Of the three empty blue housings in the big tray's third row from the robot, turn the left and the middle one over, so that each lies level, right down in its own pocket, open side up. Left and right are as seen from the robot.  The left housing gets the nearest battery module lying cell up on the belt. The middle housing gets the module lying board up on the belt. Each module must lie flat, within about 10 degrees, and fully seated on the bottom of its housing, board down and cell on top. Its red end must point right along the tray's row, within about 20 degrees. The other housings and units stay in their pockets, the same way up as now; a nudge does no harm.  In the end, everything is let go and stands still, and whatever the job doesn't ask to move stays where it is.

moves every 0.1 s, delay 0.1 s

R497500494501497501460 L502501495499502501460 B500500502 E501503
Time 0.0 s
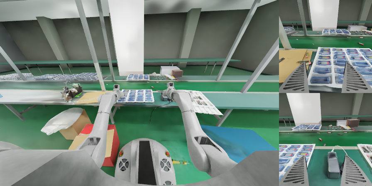C529 R563605442501539592600501499118e550590283 L444608441499542591600500501119e435590284 E500530

R493500488501494501460 L504502490497505503460
R490502478502490502460 L507504481495508505460
R487503472503488502465 L508505476494510507461
R487504467503486502474 L509506472493511508470
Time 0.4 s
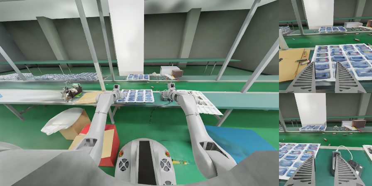C529 R558604436489537592599504510055e555593279 L447609436505546589600505492054e431589283 E500530

R485503466503485503494 L508506471492511508494
R491503473502489502500 L505504478494509506500
R489503473502489502500 L505503479494509506500
R485501469503486502500 L509504475493511507500
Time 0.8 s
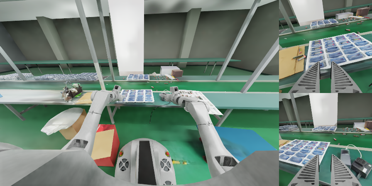C529 R552605425471533590596507529038e564597268 L451612426513556582596513477035e421586282 E500530

R489502474503489501500 L506502479495509507500
R489503473503489502500 L504502479495509507500
R484501469503486503500 L509504474493511507500
R489504474502488502500 L505502479495509506500
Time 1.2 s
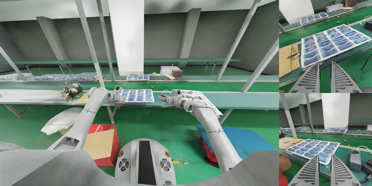C529 R546604413454527584588508546038e571598261 L455614416519564575590519461035e411581283 E500530

R490504474502488502500 L504501479495509506500
R486502469503486503500 L509503474493511507500
R489502474502489502500 L503501480494508508500e458445511
R490503474502489502500 L496499480494508510500e464442514
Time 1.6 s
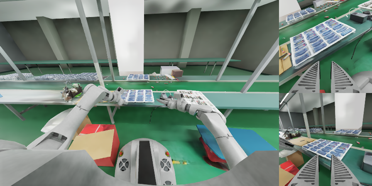C529 R540605402438523575578509562038e577598256 L461616407525571566582520447035e401570284 E500530

R486501469503486503500 L496500475493510511500e471443513
R490502475503489502500 L491495486497507508500
R490502475503489502500 L498494486497508507500
R486501470503487503500 L508501476494511507500
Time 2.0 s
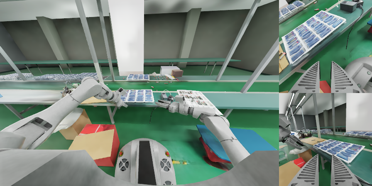C529 R534605391425518564566509575038e581597254 L462618397524579556572524435035e391552289 E500530

R489502475502489502500 L504496484496508506500
R487502474502488502500 L503495484496508506500
R484500469503486503500 L506498479495511507500
R487499476503489503500e516494501 L505495484496509506500
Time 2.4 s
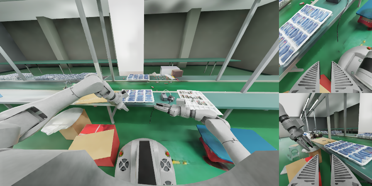C529 R529606380414513550551508586038e583597254 L466621386525586544559523423035e390541294 E500530

R487499476503488502500e519493503 L504494487497508507500e502467514
R488501471504486501500 L508496480495510507500
R490498477503489502500 L506490489497509505500
R488498477503489503500e512494507 L507492488497509506500
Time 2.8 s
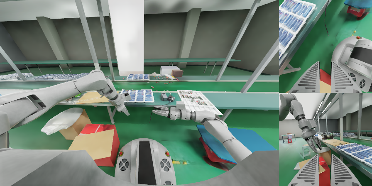C529 R523606368406508534535506594038e588595256 L469623377522592533546520413035e391529300 E500530

R485498471504486503500e514492510 L509497480495511507500
R493500478504489501500 L511493485497510505500
R491498478504489502500 L510494485497510506500
R485498471504486503500 L511501475494512508500
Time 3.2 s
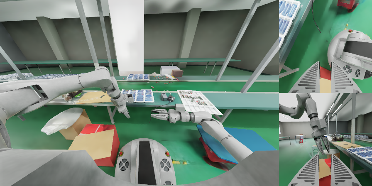C529 R517607357402504517517504598038e592592259 L472624368517596523532517407035e395521305 E500530

R494498483503491501500 L510495486496509505500
R501497492503494500500 L510495488497509505500
R495498487502493501500e518486512 L510500480495511506500
R499498493503496500500 L509499484496509505500e521474513
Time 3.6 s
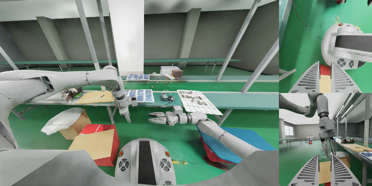C529 R512607348400500503503502600038e598588263 L475625358511599512517510402035e402513311 E500530

R502496501503499500500 L509497490497508504500e521473511
R500498501 L510494494498507504500
Re511491504 L509497491498507504500
R500498500e513489504 L505500491498506503500
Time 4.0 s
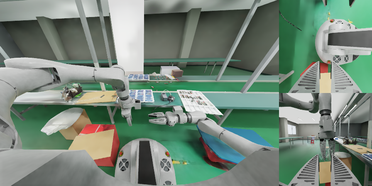C529 R511607346400500500500500600038e601586265 L478626351505600505505505400035e410505316 E500530

R505497505 L503500495499504502500e514482504
R502497503 L504500497499503502500e515480503
L506495500
Re510491503 L505498497499503501500
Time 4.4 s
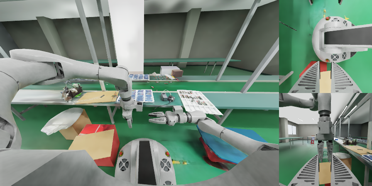C529 R512606347400500500500499600038e603584266 L479626348502600502500502400035e415500318 E500530

Re511490504 L503500494498503502500e514485502
R504495505 L504500496499503502500e516482502
R500498501 L506497500
L503498501
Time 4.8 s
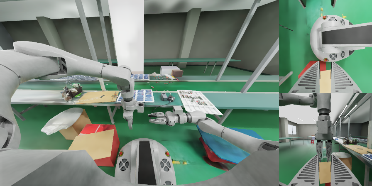C529 R512606347400500500500499600038e605582267 L480627345500600500497500400035e420496318 E500530

Le503495499
Le503495499
L502498501
hold
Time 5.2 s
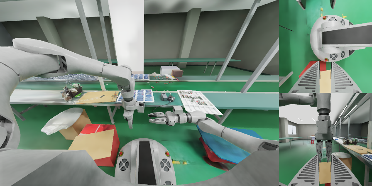C529 R512606347400500500500499600038e606582267 L480627346499600500496500400035e421495318 E500530

B505501500
B510501500
B515502500
B519502500
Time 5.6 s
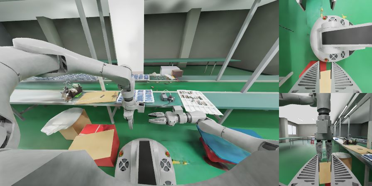C529 R512606347400500500500499600038e606582267 L481626346500600500496500400035e421494319 E500530

B521503500
B522503500
B522503500
B522504500
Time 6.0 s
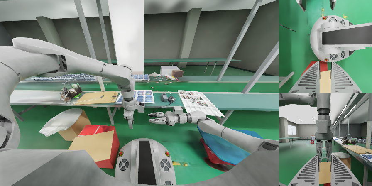C530 R516607347400500499499499600038e611583268 L485627345500600500497500400035e425495318 E500530

B522504500
B521504500
B521504500
B521504500
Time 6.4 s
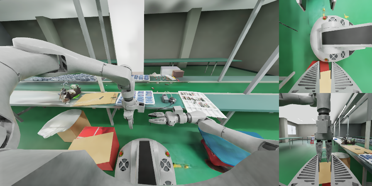C530 R514607347400500501501499600038e608582267 L483627346500600500496500400035e423495319 E500530

B522504500
B522504500
B522504500
B522504500
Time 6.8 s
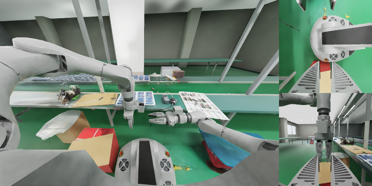C531 R514607347400500502502499600038e607583266 L482628346500600500495500400035e422496320 E500530

B522504500
B522504500
B522504500
B522504500
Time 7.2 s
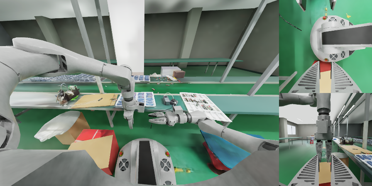C530 R510609350400500502502499600038e602584269 L479629349500600500495500400035e418497323 E500530

B522504500
B521504500
B521504500
B521504500
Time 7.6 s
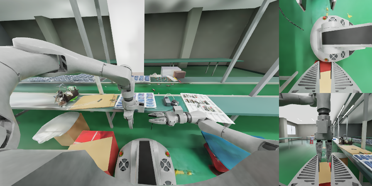C530 R513609349400500501501499600038e607585269 L482630348500600500496500400035e422498321 E500530

B522504500
B522504500
B522504500
B522504500
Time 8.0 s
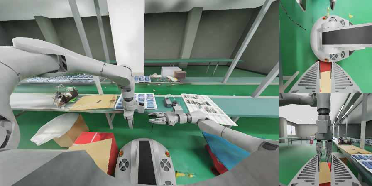C530 R514608346400500501501499600038e608583265 L483628345500600500496500400035e423496318 E500530

B522504500
B522504500
B522504500
B521504500
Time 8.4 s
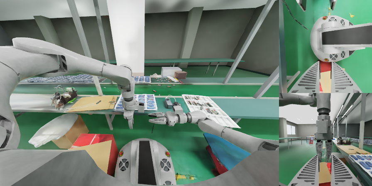C530 R516610350400500501501499600038e609586270 L485631349500600500496500400035e425499322 E500530

B521504500
B521504500
B522504500
B522504500
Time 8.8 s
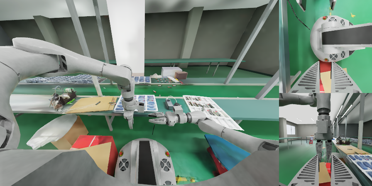C530 R514610351400500501501499600038e607585270 L483630350500600500495500400035e423498323 E500530

B522504500
B522504500
B522504500
B522504499
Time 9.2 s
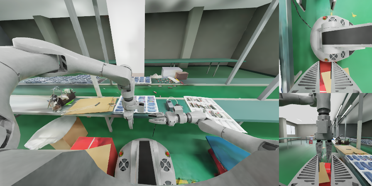C530 R514606346400500502502499600038e607582265 L483626345500600500495500400035e423494319 E500530

B522504500
B522504500
B521504500
B521504500
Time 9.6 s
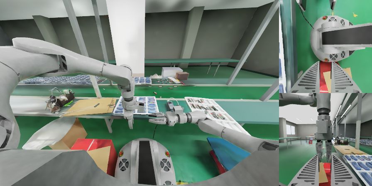C530 R517603348400500499499499600038e612579269 L486623346500600500497500400035e427492319 E500530

B521504500
B522504500
B522504500
B522504500
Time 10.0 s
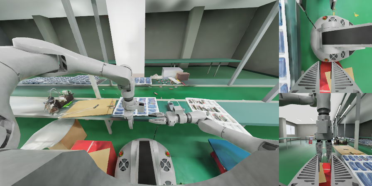C530 R513610348400500501501499600038e607585267 L482630347500600500496500400035e422498320 E500530

B522504500
B522504500
B522504500
B522504500
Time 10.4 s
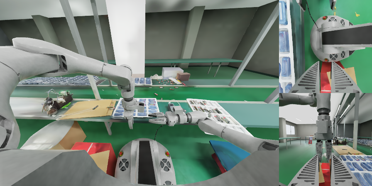C530 R513607349400500503503499600038e605583266 L482627348500600500493500400035e421495323 E500530

B522504500
B522504500
B521503500
B521503500
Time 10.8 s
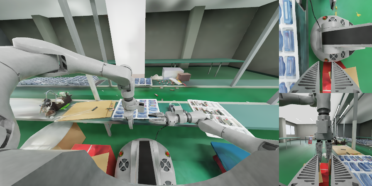C531 R515607350400500502502499600038e607583268 L483628349500600500494500400035e423496323 E500530

B521504500
B522504500
B522504500
B522504500
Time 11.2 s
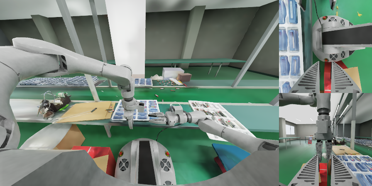C531 R515608351400500500500499600038e609584271 L484629349500600500496500400035e424497322 E500530

B522504500
B522504500
B522504500
B522504500
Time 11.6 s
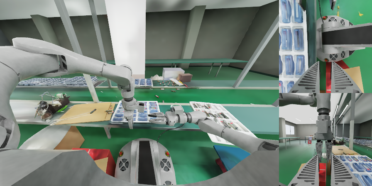C530 R512605350400500501501499600038e606581269 L481625349500600500496500400035e421493322 E500530

B522504500
B521504500
B521504500
B521504500
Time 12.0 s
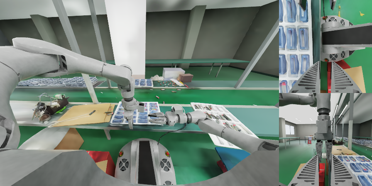C530 R516607350400500501501499600038e609582269 L484627348500600500496500400035e424495322 E500530

B522504500
B522504500
B522504500
B522504500
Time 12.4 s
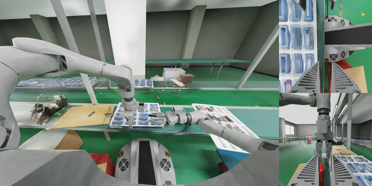C531 R508610345400500501501499600038e601586264 L477630344500600500495500400035e417498317 E500530

B522504500
B522504500
B522504500
B522504500
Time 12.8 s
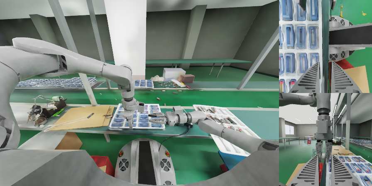C530 R516608349400500501501499600038e609583269 L485628348500600500496500400035e425496321 E500530

B522504500
B522504500
B521504500
B521504500
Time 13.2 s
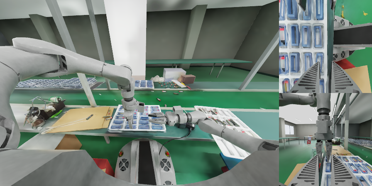C530 R515609350400500500500499600038e608584270 L484629349500600500496500400035e424497321 E500530

B521504500
B522504500
B522504500
B522504500
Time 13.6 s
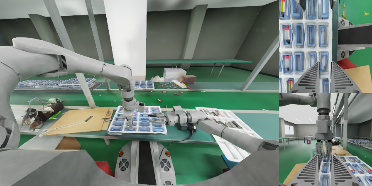C530 R515608348400500501501499600038e608584267 L484628346500600500496500400035e424496320 E500530

B522504500
B522504500
B522504500
B522504500
